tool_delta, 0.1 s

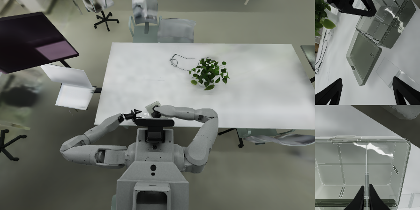R -13 1261 390, 0 100 0, -88 1 -48, 7. L -180 1234 408, 85 42 31, -15 76 -63, 66. Camera 1339, -1 92 38, 100 1 0

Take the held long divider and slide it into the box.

R500502502500501500493 L500500500500500500502
